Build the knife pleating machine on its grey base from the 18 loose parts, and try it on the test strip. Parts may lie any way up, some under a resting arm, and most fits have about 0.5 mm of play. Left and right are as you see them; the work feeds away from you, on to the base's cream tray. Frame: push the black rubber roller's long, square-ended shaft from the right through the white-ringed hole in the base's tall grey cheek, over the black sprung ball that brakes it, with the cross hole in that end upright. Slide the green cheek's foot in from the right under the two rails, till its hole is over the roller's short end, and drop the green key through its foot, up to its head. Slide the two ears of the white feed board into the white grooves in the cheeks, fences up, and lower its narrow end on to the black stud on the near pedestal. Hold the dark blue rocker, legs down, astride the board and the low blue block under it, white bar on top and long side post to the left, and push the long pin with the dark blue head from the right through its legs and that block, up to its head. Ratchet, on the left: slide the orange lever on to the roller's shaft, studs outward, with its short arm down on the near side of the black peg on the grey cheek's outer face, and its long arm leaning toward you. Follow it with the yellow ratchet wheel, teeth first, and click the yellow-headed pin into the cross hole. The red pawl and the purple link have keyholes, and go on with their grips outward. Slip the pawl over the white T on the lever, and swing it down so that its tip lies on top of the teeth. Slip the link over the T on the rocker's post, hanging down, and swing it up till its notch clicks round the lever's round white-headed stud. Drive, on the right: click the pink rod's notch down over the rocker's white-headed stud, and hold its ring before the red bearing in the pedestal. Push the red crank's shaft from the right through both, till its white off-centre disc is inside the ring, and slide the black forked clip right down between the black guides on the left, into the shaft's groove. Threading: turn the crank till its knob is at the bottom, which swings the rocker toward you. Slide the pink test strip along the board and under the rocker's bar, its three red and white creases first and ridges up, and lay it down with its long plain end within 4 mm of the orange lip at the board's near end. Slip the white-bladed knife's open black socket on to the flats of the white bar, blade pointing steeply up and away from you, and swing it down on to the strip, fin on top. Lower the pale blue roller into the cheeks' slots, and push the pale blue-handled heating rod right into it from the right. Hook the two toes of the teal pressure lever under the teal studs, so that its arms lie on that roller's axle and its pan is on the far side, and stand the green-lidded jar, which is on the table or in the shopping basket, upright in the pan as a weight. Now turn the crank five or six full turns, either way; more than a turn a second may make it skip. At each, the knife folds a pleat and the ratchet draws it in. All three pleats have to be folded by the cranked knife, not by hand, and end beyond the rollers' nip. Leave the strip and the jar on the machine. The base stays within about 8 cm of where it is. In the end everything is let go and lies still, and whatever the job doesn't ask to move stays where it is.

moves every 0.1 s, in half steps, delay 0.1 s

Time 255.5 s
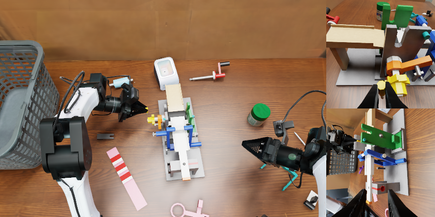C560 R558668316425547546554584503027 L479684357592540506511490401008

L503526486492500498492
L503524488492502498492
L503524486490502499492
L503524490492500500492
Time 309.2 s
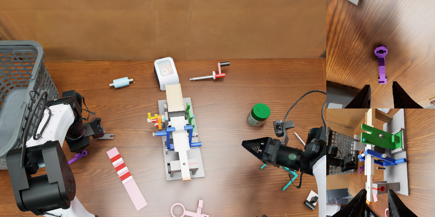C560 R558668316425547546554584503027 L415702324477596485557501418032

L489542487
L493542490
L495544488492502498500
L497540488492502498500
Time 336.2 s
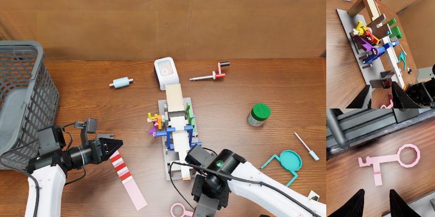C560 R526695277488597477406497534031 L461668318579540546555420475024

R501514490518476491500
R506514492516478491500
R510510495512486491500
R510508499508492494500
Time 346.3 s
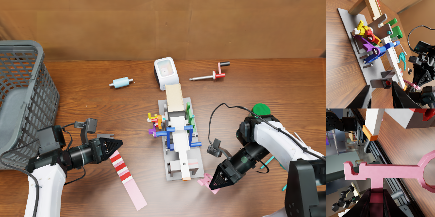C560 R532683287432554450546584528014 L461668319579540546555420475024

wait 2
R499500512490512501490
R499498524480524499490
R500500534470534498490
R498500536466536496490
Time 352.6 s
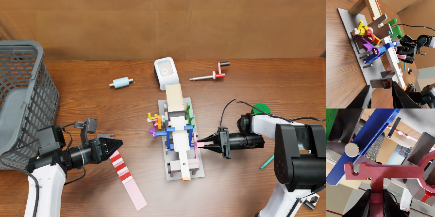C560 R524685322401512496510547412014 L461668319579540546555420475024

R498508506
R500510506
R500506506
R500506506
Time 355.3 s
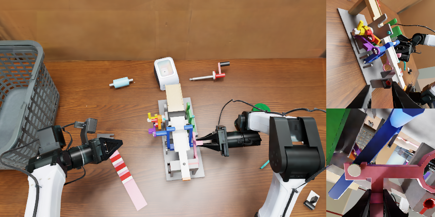C560 R524690326401513494511547412014 L461668319579540546555420475024

R506516498492500496490
R506514498494500496490
R506514498496500494490
R506516498496500494490
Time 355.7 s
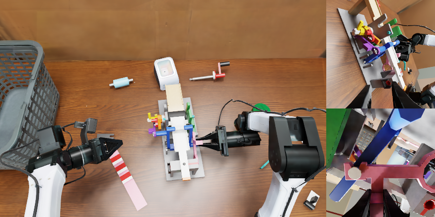C560 R524690326401512495510545411014 L461668319579540546555420475024

R506514496496500494490
R506516496498500494490
R506516496498498494490
R506516496498498494490
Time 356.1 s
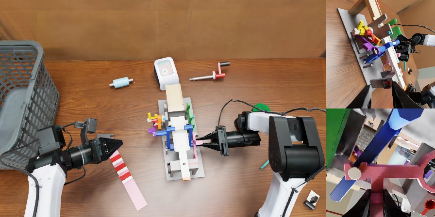C560 R524690326401512495510544411014 L461668319579540546555420475024

R506516496498498494490
R506516498500498494490
R506516498500498494490
R502512496504498496490
R500506496508498498490
R500504494512498497490
R498504494518498499490
R500504494522500499490
R502506494522500501490
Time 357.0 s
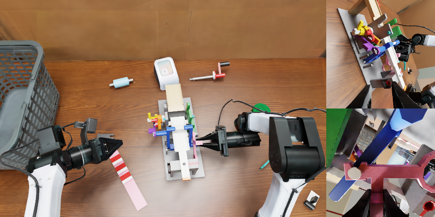C560 R524691326401512496510550414014 L461668319579540546555420475024

R502502494512500499490
R500502496508500500490
R500500496506500500490
R502500496
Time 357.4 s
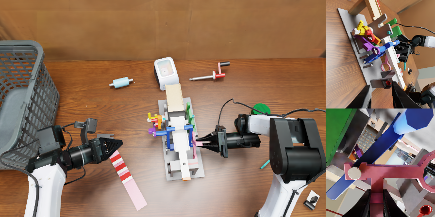C560 R524691326401511496509554416014 L461668319579540546555420475024

R502500496
hold
hold
hold
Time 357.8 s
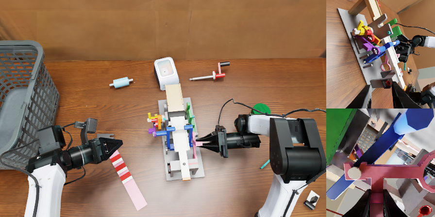C560 R524691325401512496510554416014 L461668319579540546555420475024

R500500498502500500519
R500500498500500500519
R500500498500500500514
hold
hold
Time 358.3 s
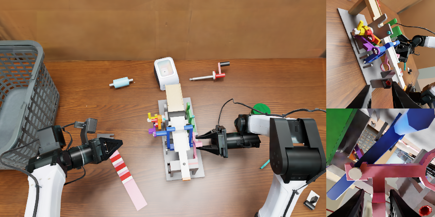C560 R524691326401512496510554417031 L461668319579540546555420475024

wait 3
R524494499499506490505
R548490497499514482505
R556480491498520470500
R557474489498524464500
R549474481488526461500
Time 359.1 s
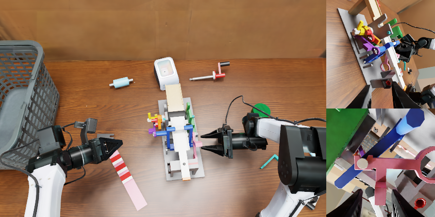C560 R530687325402522505509561421036 L461668319579540546555420475024

R547482479484528459500
R543496514484524463500
R541502550486520469500
R540506578491516474500
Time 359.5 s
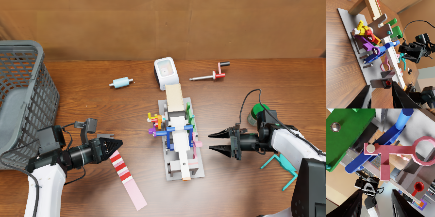C560 R535683325409538514512557419036 L461668319579540546555420475024

R534504566495512480500
R535506564495512482500
R538504570495512480500
R543498588499512478500
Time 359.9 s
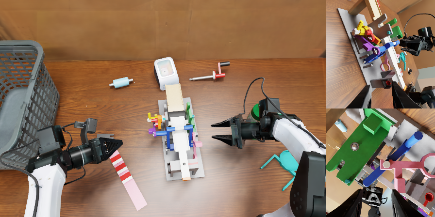C560 R538683336413546517514557419036 L461668319579540546555420475024

R535500564497512484500
R537504564497512482500
R540506572497514482500
R547502590501514478500
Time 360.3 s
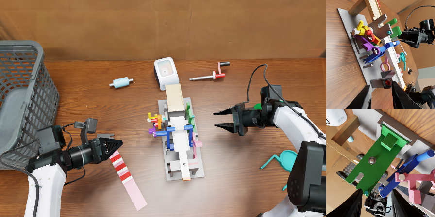C560 R542681348417552521515557420036 L461668319579540546555420475024

R539504562499512482500
R541510562497514482500
R546512570497516482500
R553514587499518478500
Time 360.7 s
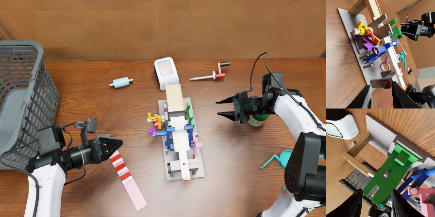C560 R545681358422557525517558421036 L461668319579540546555420475024

R545512562497514482500
R547516562497516482500
R550520569499518482500
R557524585501520480500
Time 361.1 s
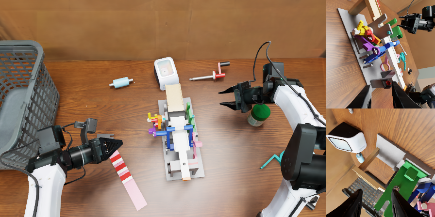C560 R549681369427562530518559421036 L461668319579540546555420475024

R549522561499516484500
R551526563501518482500
R554528571503518480500
R561532585503520478500
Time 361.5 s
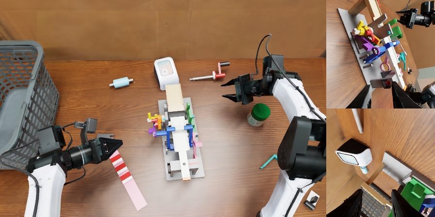C560 R553684379434566535518560422036 L461668319579540546555420475024

R551530561501518484500
R553534559501520484500
R558534567503522482500
R562538577503522482500
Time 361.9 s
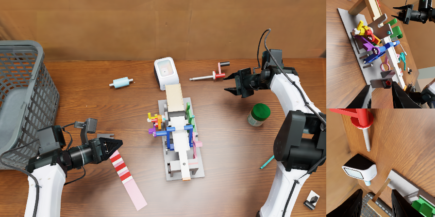C560 R557688389440569541518561423036 L461668319579540546555420475024

R555536557499520484500
R553534547499518486500
R552526545501518486500
R551524545503518486500
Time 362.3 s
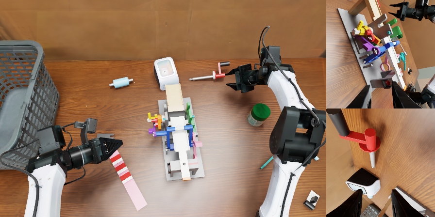C560 R561692397447572545517561423036 L461668319579540546555420475024

R548524539501518488500
R546524532499516490500
R544522530500514492500
R542518528502514492500
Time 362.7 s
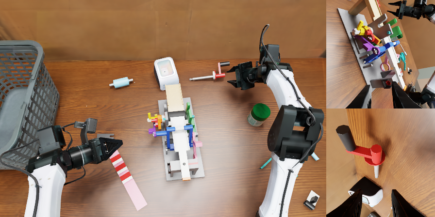C560 R564694401451573548516562423036 L461668319579540546555420475024

R541518526502514492500
R539518524500514492500
R539518524500512492500
R537516520500512492500
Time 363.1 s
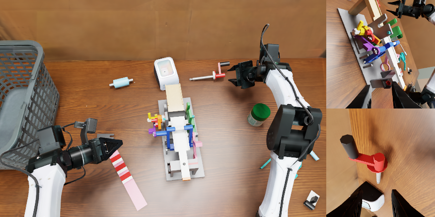C560 R565695404453573550516563424036 L461668319579540546555420475024

R535514514498510494500
R533512510498510494500
R530512508498510496500
R530514506498510496500
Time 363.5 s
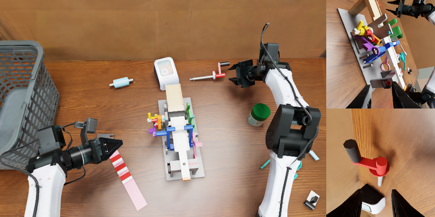C560 R566695405454573551516563424036 L461668319579540546555420475024

R530514506498510496500
R526514505498508496500
R518510505498506496500
R506502504
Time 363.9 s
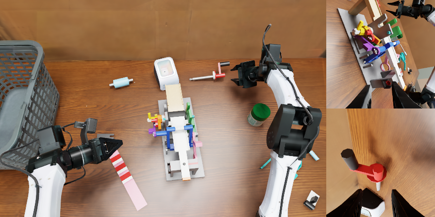C560 R569698405457574551514561422036 L461668319579540546555420475024

R500496502
R498496500
R496494500
R496494500
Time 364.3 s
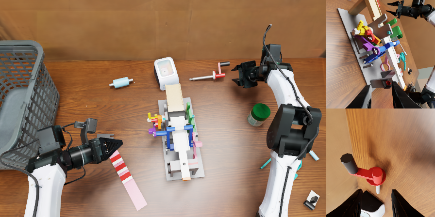C560 R570698406458575552513561422036 L461668319579540546555420475024

R496496500
R496496500
R496498500
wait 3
R487518511500498502500
R477530519
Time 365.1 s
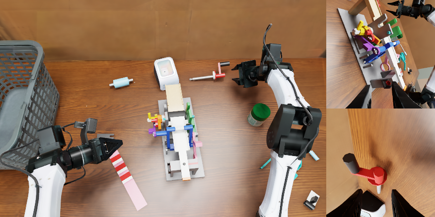C560 R570697406458574552513562423036 L461668319579540546555420475024

R473540521
R467544520
R467538520
R473528519
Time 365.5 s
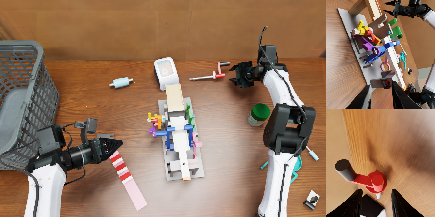C560 R567703409457574551513561422036 L461668319579540546555420475024

R481522517
R483520513
R483520513
R481522513
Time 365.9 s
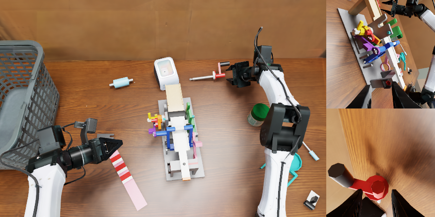C560 R566705411458574552513562422036 L461668319579540546555420475024

R481522513
R481522511
R482518509
R484514505
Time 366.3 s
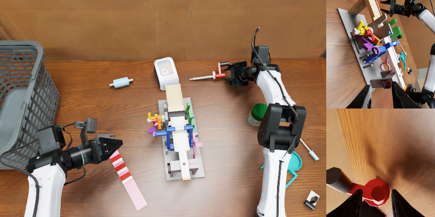C560 R565707413458574552513562422036 L461668319579540546555420475024

R486512503
R488510503
R488510503
R488510503
R490510503
R494506500
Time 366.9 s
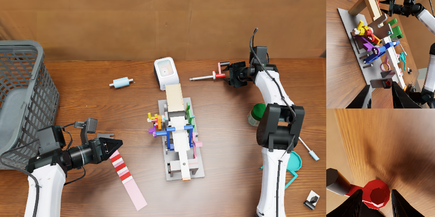C560 R563708413457574552513562422036 L461668319579540546555420475024

hold
hold
hold
hold
R500500500500500500478
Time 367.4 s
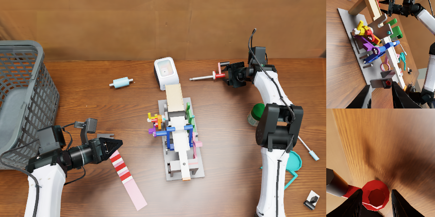C560 R563708413457574552513562422036 L461668319579540546555420475024

R500500500500500500478
R500500500500500500489
R500500500500500500495
R500500500500500500495
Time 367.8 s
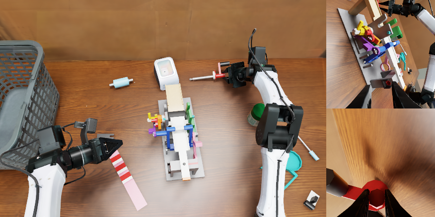C560 R563708413457574552513562422019 L461668319579540546555420475024

R500500500500500500495
R500500500500500500505
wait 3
R500482500500500500490 L520502497507506512508
R500462500 L540506496513514525508
R500446500 L554510493518518535500
R500432504 L554518491516518539500
R517426489504498500490 L544524492510512538500
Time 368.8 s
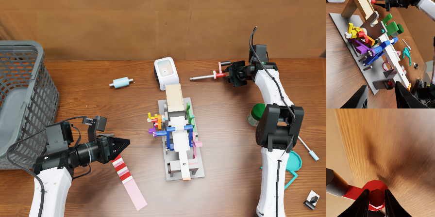C560 R563705412458576550513560421019 L469667319579545542561432459031

R535420474504496500490 L536526496508508536500
R546414463504494502490 L528522499510506534500
R558400453510494501490 L526520499510506534500
R563396441512492501490 L526516501512506533500
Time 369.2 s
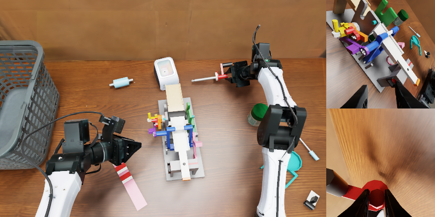C560 R567702407458578545514555418019 L476669317574555538566444450031

R558406433512490501490 L526510505516506533500
R546418425510488503490 L525504509520508533500
R538434418508488504490 L525500511522508533500
R534438416508488506490 L525496513524508533500
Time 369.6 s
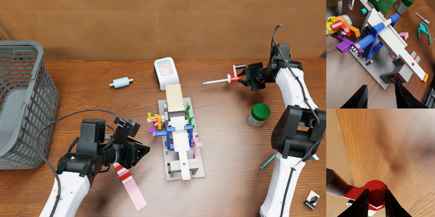C560 R577696396457579544515555418019 L482673316569564534569456442031

R529440414510488505490 L525494515524508533500
R525440413512490505490 L525494517524508533500
R521442411512490505490 L525494517524508533500
R515446411512490505490 L527498517522508535500
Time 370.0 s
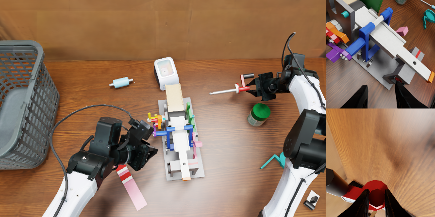C560 R582693382455579542515553417019 L488673315563570535569471433031

R513452411514490505490 L527500517522508535500
R511456409514490507490 L525498519524508533500
R505460408512490507490 L523500517524508533500
R501464408514490507490 L525498517524508533500
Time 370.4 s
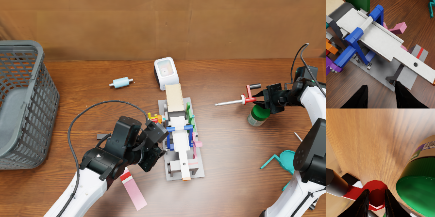C560 R585692367452577542516554417019 L494674315555576535566487426031

R497466408515490509490 L527496517524510533500
R493470408515492509490 L525496517524510533500
R491474408517492509490 L525498517524508535500
R485476411517492509490 L525498517524508535500
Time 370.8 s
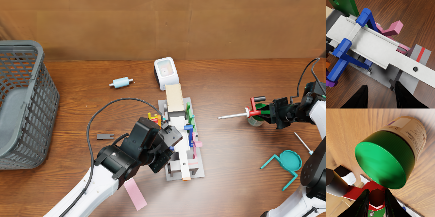C560 R585692352449576541515555418019 L500675315547580537560502420031

R483478413517492509490 L525496517524508533500
R479482413519494511490 L525494517524510533500
R477484411519494511490 L525494517524510533500
R471488413519494513490 L527494517524510533500
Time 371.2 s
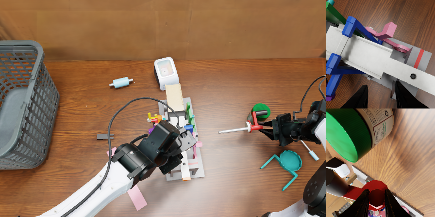C560 R583693338446573542514557419019 L506676315538584539551516416031

R467488416521494513490 L529494514524510533500
R463492416521496513490 L529494514526510531500
R460492418523496513490 L529492516526510531500
R456494420523498513490 L527492515526510531500
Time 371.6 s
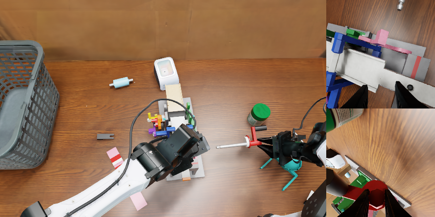C560 R579695324443568545511561421019 L512677315530585543540529413031

R456494428525498513490 L527492517524510531500
R465490452521498511490 L517490515521506523500
R460488470519498509490 L519490515521506523500
R455486480516498507490 L521488513521508523500
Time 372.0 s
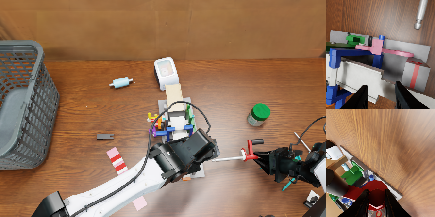C560 R575696315440564548509565425019 L516678315522586547531539413031

R451486481514498507490 L527490513521508525500
R453486484511500509490 L521490513519508523500
R461486488507500512490 L519490513519506521500
R472488492505500512490 L517488513519506519500
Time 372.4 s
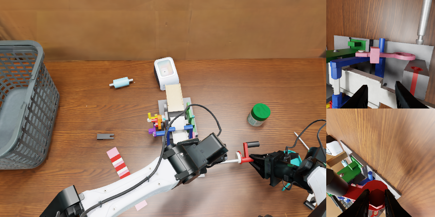C560 R570696313441563551511568428019 L520678315517585550521546414031

R480488495505500512490 L517490511519506517500
R482488493505500510490 L517490509519506517500
R482490493505500510490 L517490509517506517500
R482490493505500510490 L517488509517506517500
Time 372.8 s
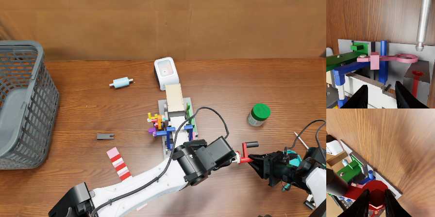C560 R570696312441562551510568428019 L523679315513584553513552415031

R484490495505500510490 L513488511515502513500
R490492499504500506490 L507488510513500509500
R494496498 L503488510510500505500
L502488508510500505500
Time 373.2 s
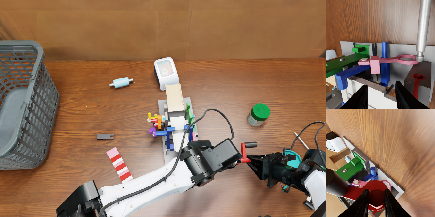C560 R568695312438559552507570429019 L525679315511583555510554416031

L502488508510500503500
L502488508510498503500
L502490506508498504500
L502494506
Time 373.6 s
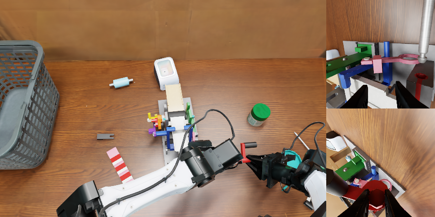C560 R568694312438559552507570429019 L525677316510581557509557418031

hold
hold
hold
hold
